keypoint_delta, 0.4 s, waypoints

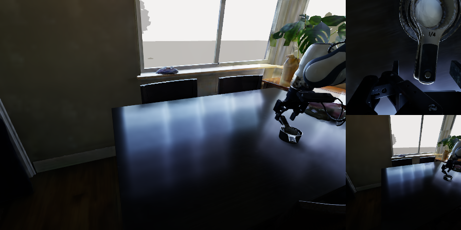R 545 375 731, -6 99 13, -99 -5 -9, 74. Camera 444, 0 44 90, 100 -1 0

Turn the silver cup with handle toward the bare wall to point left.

R489510517520498460510508476
